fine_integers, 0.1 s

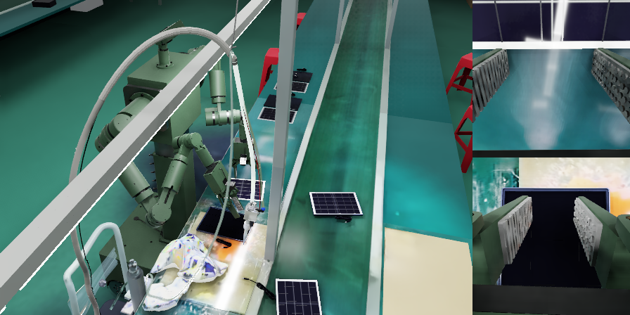R 414 -261 91, 50 -1 -86, -1 -100 1, 37. L 327 71 5, -1 7 -100, -98 -21 0, 71. Camera 865 -1539 1277, -28 78 -56, 94 34 0
41377,-26124,9131,30263,-82,8148,3723,32725,7061,477,-24054,19461,785,7081

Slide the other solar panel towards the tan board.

41378,-26121,9112,30265,-87,8142,3984,32959,5183,580,-24258,19303,696,7030
